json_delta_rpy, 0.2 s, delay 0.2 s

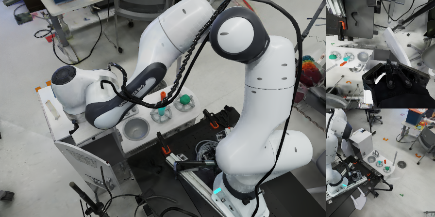R 388 409 437, 0 2 -100, -15 99 2, 0. Camera -112 362 1240, 51 -26 -82, -45 -89 0

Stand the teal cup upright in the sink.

{"arm": {"position": {"x": 3.8, "y": -6.9, "z": 2.7}, "rotation": {"roll": 0.1, "pitch": 0.1, "yaw": -0.1}}}
